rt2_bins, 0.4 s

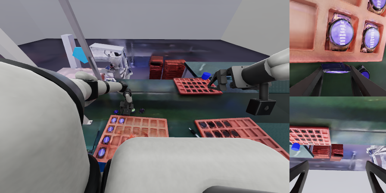R 321 -243 403, 57 0 -82, -4 100 -2, 89. L 429 228 28, -33 37 -87, -5 91 41, 42. Base. Camera 65 60 598, 70 0 -71, 0 -100 1

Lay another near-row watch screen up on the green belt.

0 128 128 128 128 128 128 1 133 129 143 130 114 145 150 128 128 128
